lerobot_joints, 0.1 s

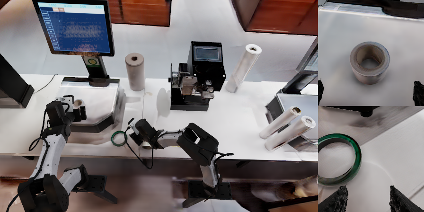R joints 57 113 57 14 0 1, 272 97 70, 41 61 -68, 83 -56 -1, 45. L joints 18 57 37 -14 6 5, 318 392 222, 82 14 -55, 16 -99 -1, 94. Camera -153 -41 1000, 55 0 -83, 5 -100 3
{"right_j1.pos": 56.6, "right_j2.pos": 113.4, "right_j3.pos": 57.0, "right_j4.pos": 14.1, "right_j5.pos": -0.3, "right_j6.pos": 0.8, "right_grip.pos": 48, "left_j1.pos": 17.8, "left_j2.pos": 56.8, "left_j3.pos": 36.8, "left_j4.pos": -13.6, "left_j5.pos": 6.3, "left_j6.pos": 5.2, "left_grip.pos": 100}

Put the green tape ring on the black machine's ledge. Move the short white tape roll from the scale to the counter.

{"right_j1.pos": 57.0, "right_j2.pos": 116.7, "right_j3.pos": 59.3, "right_j4.pos": 18.3, "right_j5.pos": -0.3, "right_j6.pos": 0.5, "right_grip.pos": 48, "left_j1.pos": 17.9, "left_j2.pos": 57.4, "left_j3.pos": 36.0, "left_j4.pos": -9.9, "left_j5.pos": 7.0, "left_j6.pos": 4.4, "left_grip.pos": 100}
